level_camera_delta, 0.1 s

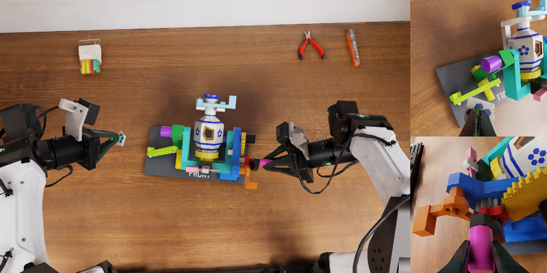R 151 747 226, -87 49 -5, 9 25 96, 17. L -196 702 270, 66 59 46, 74 -44 -50, 3. Camera 906, 1 93 36, 100 -1 0

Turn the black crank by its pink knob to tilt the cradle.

R497503490500499500487 L500500500500500500497
